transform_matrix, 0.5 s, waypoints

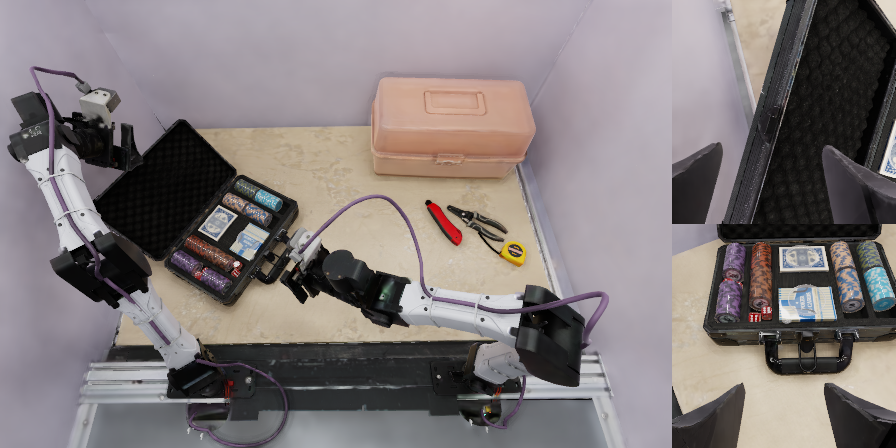R 207 108 186, 50 80 -33, 85 -53 0, 61. L 475 510 251, 71 -14 -69, -26 -96 -7, 76. Camera -83 7 925, 47 0 -88, -1 -100 -1
right matrix: 0.172 0.851 0.496 0.207 0.283 -0.525 0.802 0.108 0.944 0.002 -0.331 0.186; gripper: 0.061
left matrix: 0.656 -0.257 0.709 0.475 -0.225 -0.964 -0.142 0.510 0.720 -0.067 -0.691 0.251; gripper: 0.076

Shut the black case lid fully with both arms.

right matrix: -0.019 0.845 0.534 0.219 0.363 -0.492 0.791 0.144 0.932 0.208 -0.298 0.193; gripper: 0.000
left matrix: 0.668 -0.258 0.698 0.500 -0.214 -0.965 -0.153 0.506 0.713 -0.047 -0.700 0.212
